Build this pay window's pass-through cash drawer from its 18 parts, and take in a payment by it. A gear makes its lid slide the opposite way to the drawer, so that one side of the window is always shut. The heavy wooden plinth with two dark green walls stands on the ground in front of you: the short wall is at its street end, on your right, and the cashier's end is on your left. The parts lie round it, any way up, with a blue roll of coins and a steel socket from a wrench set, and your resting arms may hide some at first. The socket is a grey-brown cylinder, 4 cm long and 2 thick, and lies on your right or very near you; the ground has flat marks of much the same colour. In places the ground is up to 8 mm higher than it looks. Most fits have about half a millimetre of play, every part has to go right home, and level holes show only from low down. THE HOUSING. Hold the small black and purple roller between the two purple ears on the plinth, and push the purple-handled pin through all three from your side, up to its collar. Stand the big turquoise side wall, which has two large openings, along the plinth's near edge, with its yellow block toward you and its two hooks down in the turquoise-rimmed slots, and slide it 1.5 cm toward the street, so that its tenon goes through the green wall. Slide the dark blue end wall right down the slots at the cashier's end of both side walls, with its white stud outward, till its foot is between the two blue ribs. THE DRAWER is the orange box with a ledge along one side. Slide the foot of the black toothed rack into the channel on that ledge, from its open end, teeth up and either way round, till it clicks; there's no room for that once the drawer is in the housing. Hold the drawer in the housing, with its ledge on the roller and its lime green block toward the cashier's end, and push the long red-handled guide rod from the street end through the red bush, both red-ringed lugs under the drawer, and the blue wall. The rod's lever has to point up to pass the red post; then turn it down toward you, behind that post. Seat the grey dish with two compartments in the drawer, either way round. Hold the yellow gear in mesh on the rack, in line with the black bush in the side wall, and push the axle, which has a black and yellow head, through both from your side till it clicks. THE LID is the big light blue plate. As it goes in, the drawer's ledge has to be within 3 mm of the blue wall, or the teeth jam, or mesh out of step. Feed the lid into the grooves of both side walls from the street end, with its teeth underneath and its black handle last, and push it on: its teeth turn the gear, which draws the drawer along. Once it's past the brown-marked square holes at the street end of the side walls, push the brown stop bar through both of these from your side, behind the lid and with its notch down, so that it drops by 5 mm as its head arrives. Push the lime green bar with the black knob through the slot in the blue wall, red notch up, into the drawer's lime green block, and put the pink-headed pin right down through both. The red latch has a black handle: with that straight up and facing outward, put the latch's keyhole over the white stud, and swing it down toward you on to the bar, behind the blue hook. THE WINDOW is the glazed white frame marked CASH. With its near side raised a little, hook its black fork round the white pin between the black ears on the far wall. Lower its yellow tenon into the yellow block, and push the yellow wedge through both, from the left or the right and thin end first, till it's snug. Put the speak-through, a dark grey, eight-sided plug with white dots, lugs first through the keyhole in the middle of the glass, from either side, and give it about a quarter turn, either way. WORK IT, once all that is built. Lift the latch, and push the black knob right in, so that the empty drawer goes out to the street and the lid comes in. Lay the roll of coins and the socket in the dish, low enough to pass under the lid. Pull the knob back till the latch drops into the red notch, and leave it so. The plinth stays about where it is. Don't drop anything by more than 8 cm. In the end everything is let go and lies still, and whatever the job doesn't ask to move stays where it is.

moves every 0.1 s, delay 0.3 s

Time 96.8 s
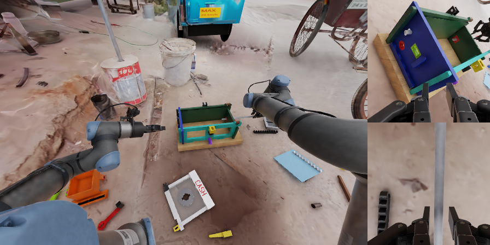C549 R619665411498598517488483598025 L467633360573552544568437463024

R501479496 L426518487508505527500
R501490499 L427518483507505527500
L429517476504507526500
L431516472503508526500
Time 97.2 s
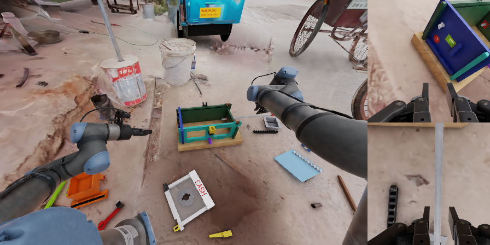C549 R619652409498598517488483598025 L445638358557565550581463455024

L433515466500510525500
L434514462498511525500
L438513456496513524500
L441512453494513523500
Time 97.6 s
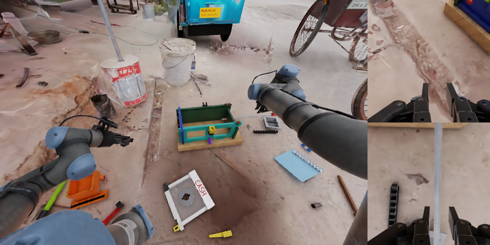C549 R619650409498598517488482598025 L419645349537579549584494446024

L445510447492515521500
L448509444491515519500
L453507439489517517500
L457507437488517516500
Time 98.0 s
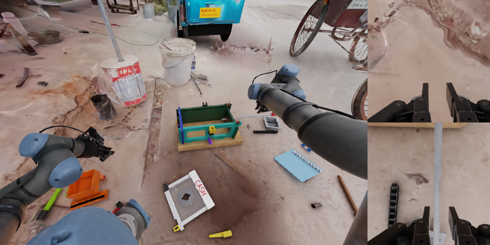C549 R619650409498598517488482598025 L396649333519590540572515433024

L463505433486518514500
L467504431485519512500
L477501440486516507500
L483500450488514505500
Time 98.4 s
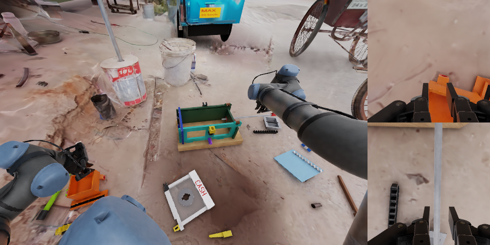C549 R619651409498598517488483598025 L379652310505597523552518417024

L492500473493507502500
L496500488497503501500
hold
hold
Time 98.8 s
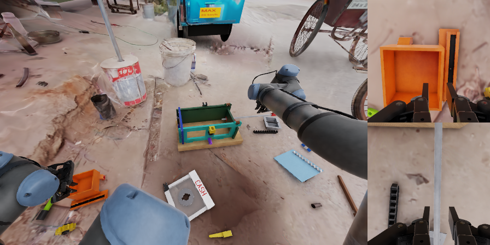C549 R619651409498598517488483598025 L370652289498600507533507406024

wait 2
L500508501
L500517501
L500525501
L500525501
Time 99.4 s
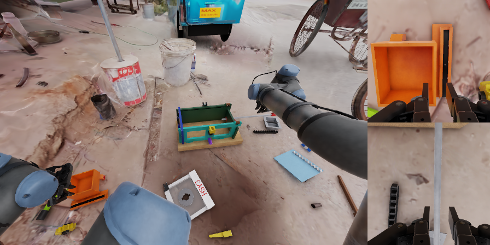C549 R619651409498598517488483598025 L370653288498600505532506406024

L500526502
L500527502
L501524502
L501521501
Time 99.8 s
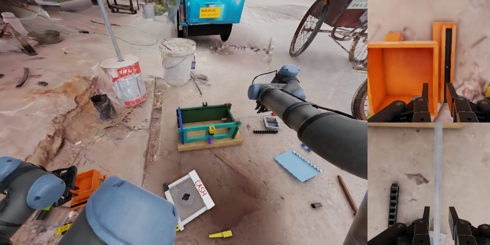C549 R619651409498598517488483598025 L370661288498600505532506406024

L501514501
L501511500
L501506500
L501505500
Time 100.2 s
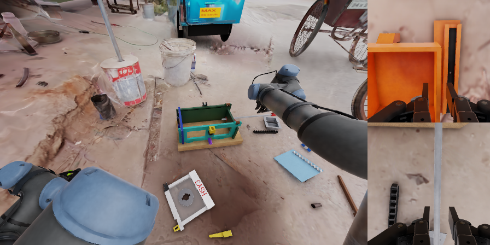C549 R619651409498598517488483598025 L369669289498600505532506406024

L500502501500501500476
L501501500500501500476
L501501500500501500477
L501501500500500500493
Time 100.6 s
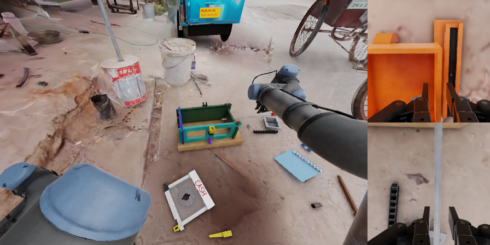C549 R619651409498598517488483598025 L369671289498600505532506406023

L500501500500500500494
L501501500500500500494
L501501500500500500494
L501483500
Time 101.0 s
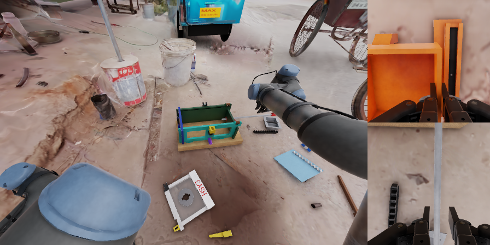C549 R619651409498598517488483598025 L369671289498600506532506405006

L501465500
L500457512500492499494
L502464522499483498494
L504476535499475498494
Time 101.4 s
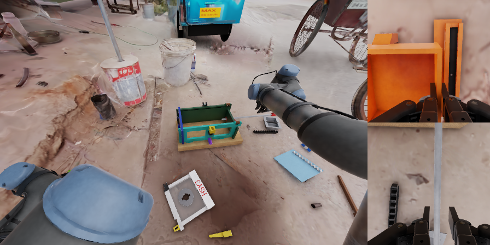C549 R619651409498598517488483598025 L370666289498600505532506405006

L506483539499473498494
L509490543499471498494
L511490544499471498494
L515492546498471499494
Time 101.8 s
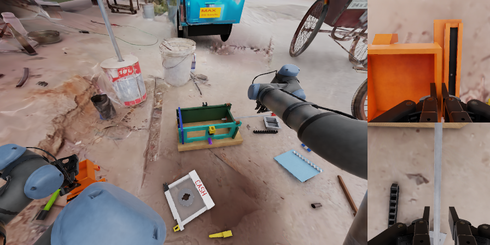C549 R619651409498598517488483598025 L371656297499600504552504415006

L517493547498472499494
L522495547498471499494
L524496548498471499494
L529497548498471500494
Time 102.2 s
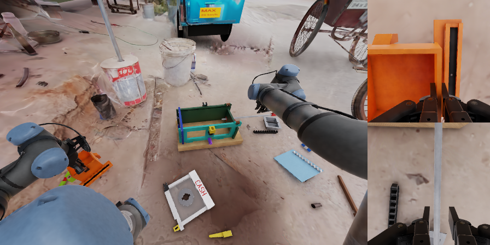C549 R619651409498598517488483598025 L375652314500600502580501440006

L532498548498472501494
L537500547499472501494
L538501546499472501494
L541503544499473501494
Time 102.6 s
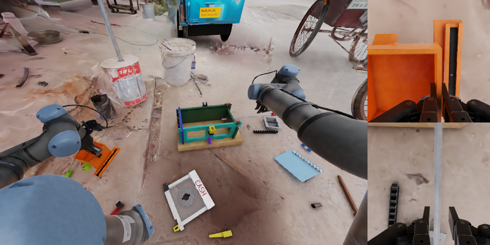C549 R619651409498598517488483598025 L384651332500600500596500473006

L543503542499474501494
L546505539499475502494
L547505537499475502494
L550507533499475502494
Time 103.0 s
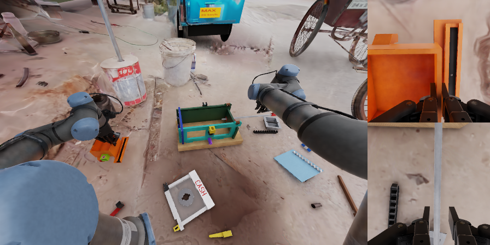C549 R619651409498598517488483598025 L399652349499600499600501509006

L551507531500476502494
L553508528500477502494
L553509527500477502494
L545516521500481502494
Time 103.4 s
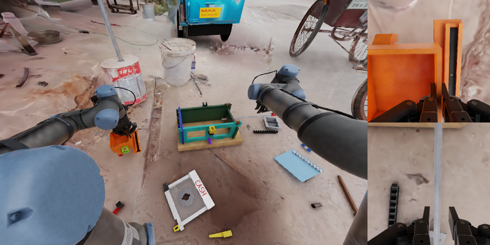C549 R619651409498598517488483598025 L416654362498600497592503540006

L537523516501485502494
L519527508501493501494
L508526503
L500516499
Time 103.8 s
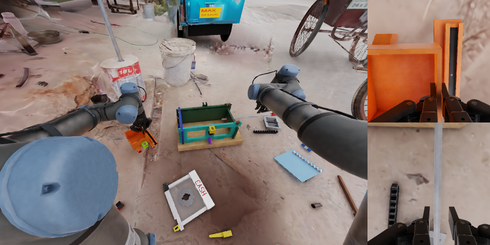C549 R619651409498598517488483598025 L434659371496600496577505563006

L500507499
hold
hold
hold
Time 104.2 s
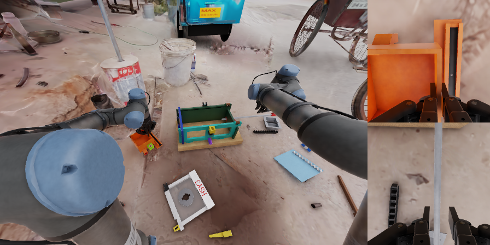C549 R619651409498598517488483598025 L438666373496600497574505567006

hold
L500501500
L500502500
L500503500
L500503500
L500503500
L500503500
L500504500499500500494
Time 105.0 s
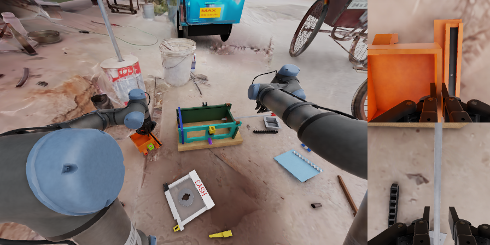C549 R619651409498598517488483598025 L438667372496600497574505567006

L500504500
L500502500
L499501500
L499502500
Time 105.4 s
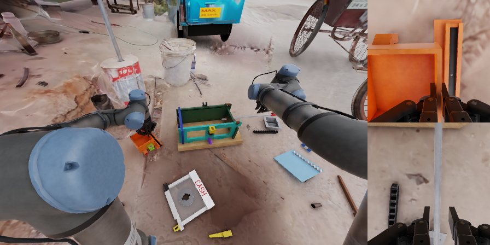C549 R619651409498598517488483598025 L438668372496600496574505567006

L500503500
L500504500
L500504500
L500503500
L500502500
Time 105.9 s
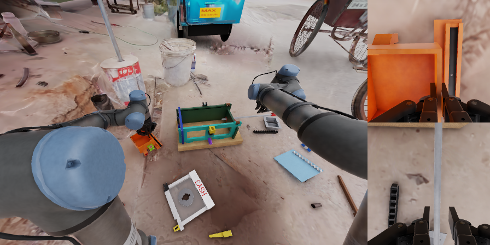C549 R619651409498598517488483598025 L438669372496600496574506566006

L500502500
L500503500
L500503500
L500503500
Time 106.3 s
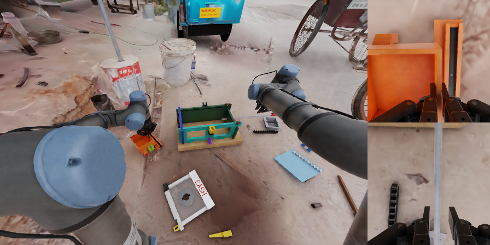C549 R619651409498598517488483598025 L438670373496600496574506566006

L500503500
L500502499
L500502500
L500502500
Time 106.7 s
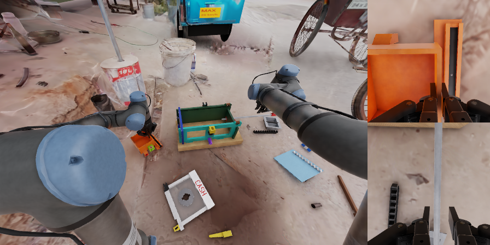C549 R619651409498598517488483598025 L438671373496600496574506566006

L500502500
L500502500
L500503500
L500503500
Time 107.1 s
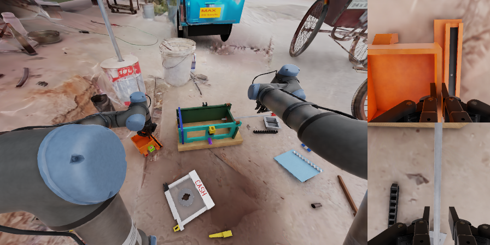C549 R619651409498598517488483598025 L438671372496600496574506566006

L500500500
L500500500
hold
hold
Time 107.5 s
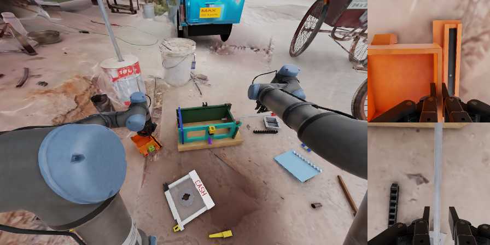C549 R619651409498598517488483598025 L438672373496600497574505567007

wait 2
R506511488496503496506
R512522476493507491506
R518530462490510485506
R521529457491511483500
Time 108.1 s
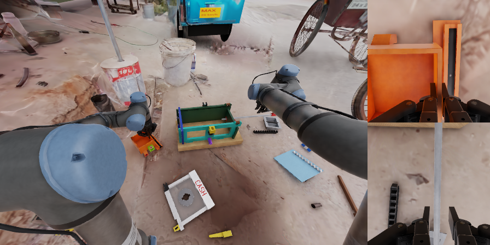C549 R620651409499599517488483598025 L438672373496600496574506566007

R519523462492509485500
R515516470494507488500
R507506485497503493500
R502502493499501497500
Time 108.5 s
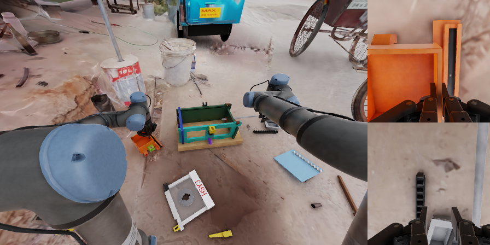C549 R626662395517598505498496600032 L438672373496600496574506566007

hold
hold
hold
hold
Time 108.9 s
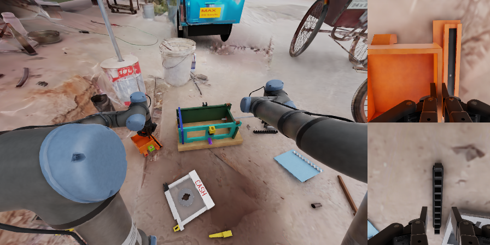C549 R629665390526597500503500600032 L438672373496600496574506567007

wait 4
R502509500
R504518500
R506526500
R506527500498500500500
R507527500
R507528500
R507524500
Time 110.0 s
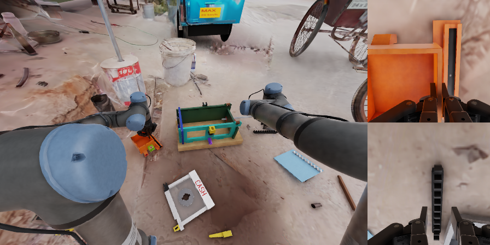C549 R630670390526597500502499600032 L438672373496600496574506567006

R506522499
R505515499
R504512498
R502508499
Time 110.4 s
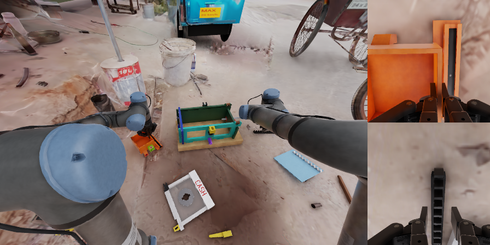C549 R632679390526597499502500600032 L438672373496600496574506567006

R502506499
R501504499500500500468
R501502499500500500468
R501502499500500500468
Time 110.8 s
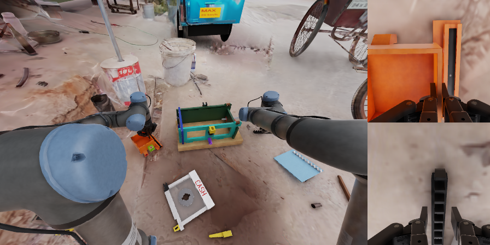C549 R633682390526597499502500600032 L438672373496600496574506567006

R501501500500500500483
R501501500500501500487
R501501500500501500487
R500501500500500500487
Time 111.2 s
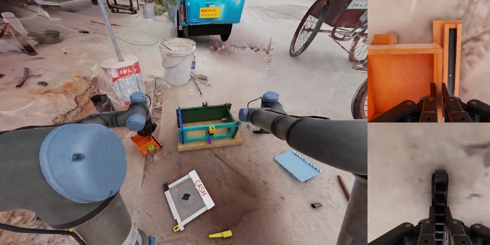C549 R633683390526597499502500600012 L438672373496600496574506567006

hold
hold
hold
hold
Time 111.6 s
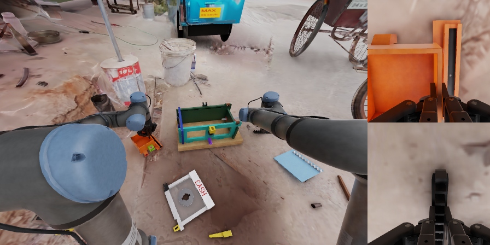C549 R634683390526597499502500600012 L438672373496600496574506567006

R500481499
R500462499
R487440501501502499490
R475432501501504498490
R463429498502505497490
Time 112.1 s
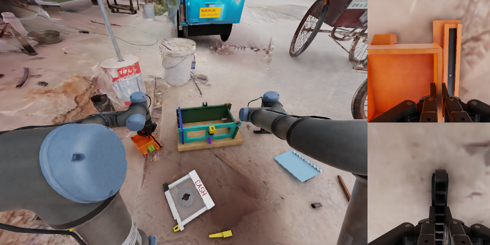C549 R634680389526597499502501600012 L438672373496600496574506567006

R461430495502506497490
R459432490502506498490
R460432487502506498490
R461432482503505497490
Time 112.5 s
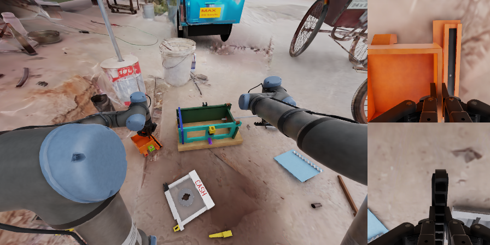C549 R624657388528596498507500600012 L438672373496600496574506567006

R462433480503506497490
R464433475503506497490
R466434472503506497490
R469434467504505497490
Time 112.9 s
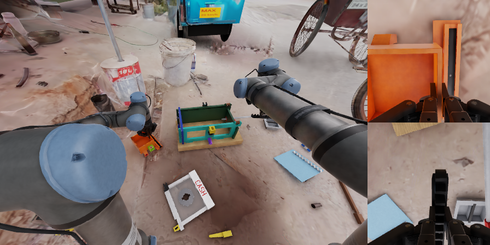C549 R610633383531595498515498599012 L438672373496600496574506567006

R471435464504505497490
R474436460504506497490
R476437458504506497490
R479440454504504497490
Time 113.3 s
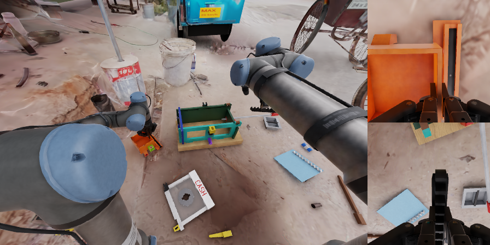C549 R597610372534594498522494597012 L438672373496600496574506567006

R481441451504502497490
R474466465500487501490
R467490481496473505490
R462514496492462507490
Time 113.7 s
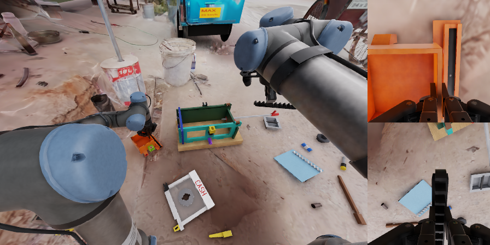C549 R589588355538593500528489595012 L438672373496600496574506567006

R464518501493462507490
R464521504494461506490
R465520503494461506490
R465519501495460505490
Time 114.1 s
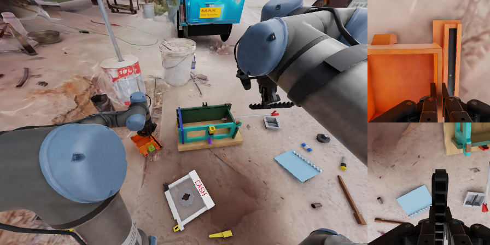C549 R577585349532595506495495600012 L438672373496600496574506567006

R465519500496461505490
R478511499499475503490
R491503500500490502490
R500498500
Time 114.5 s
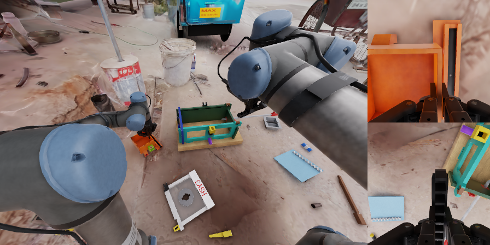C549 R564593350520597512448500585012 L438672373496600496574506567006

hold
hold
hold
hold
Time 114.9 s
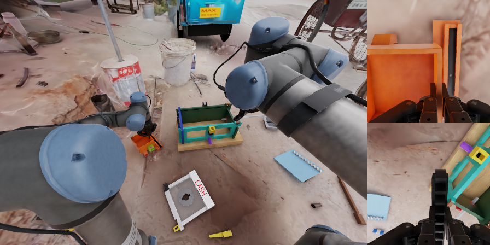C549 R560596349516598514435500576012 L438672373496600496574506567006

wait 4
R487506499499485501490
R475514499499470502490
R466519497499460503490
R467519496500460503490
R467518494501460502490
R467518493502460502490
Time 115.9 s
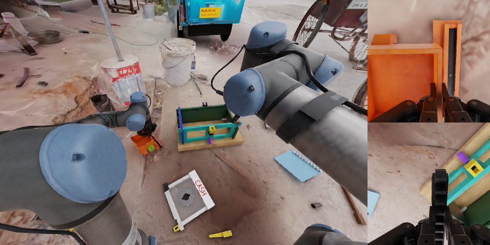C549 R554598349510598516419499559012 L438672373496600496574506567006

R468516491503461502490
R468516491504461502490
R469515489505460501490
R470515489506460501490
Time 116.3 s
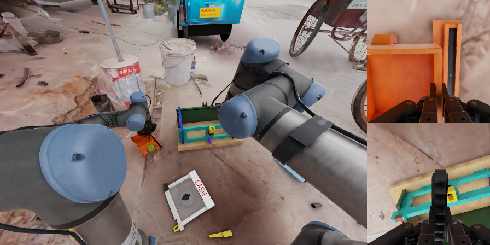C549 R542605347498598520401495512012 L438672373496600496574506567006

R471514487507461500490
R471514486508461501490
R470514485509461500490
R470515485510461501490
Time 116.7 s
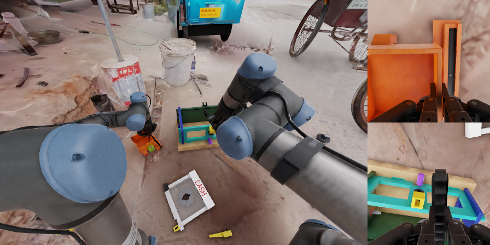C549 R530610343485596522408495461012 L438672373496600496574506567006

R460530494506474500490
R452544503501486501490
R447556510496500500490
R450558510494506500490
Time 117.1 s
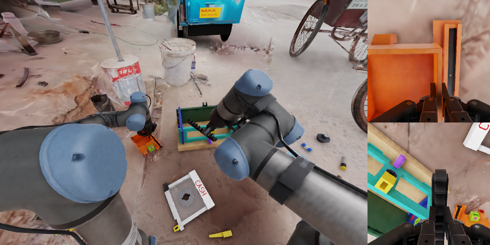C549 R519616338473593523437501422012 L438672373496600496574506567006

R451561507493510499490
R453563504494509498490
R455563500494509498490
R456565497494509498490
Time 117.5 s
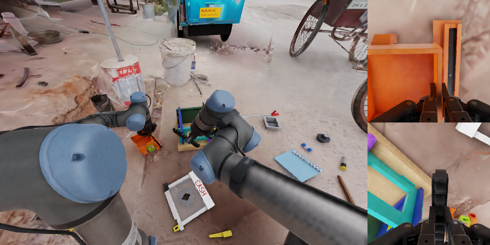C549 R500635341472594519439498421012 L438672373496600496574506567006

R460566494495509499490
R462567492496509499490
R478558493497506499490
R490549496498503499490
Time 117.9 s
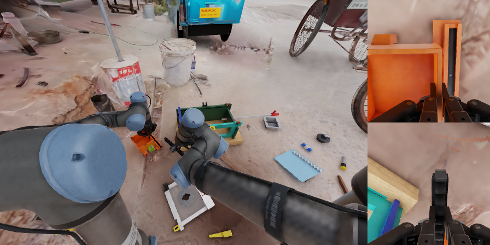C549 R483658341476596515430493429012 L438672373496600496574506567006

R500527499
R501512499
hold
hold
